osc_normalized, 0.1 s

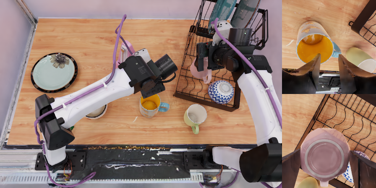R 363 -283 201, 68 17 -72, 24 -97 -1, 78. L 249 -72 177, 43 -12 -89, 30 -91 27, 31. Camera -28 -12 819, 37 -2 -93, -1 -100 2

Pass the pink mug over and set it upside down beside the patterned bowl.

[0.000, 0.000, 0.000, 0.001, -0.005, 0.005, 0.13, -0.027, 0.011, -0.032, 0.080, -0.010, -0.035, 0.29]
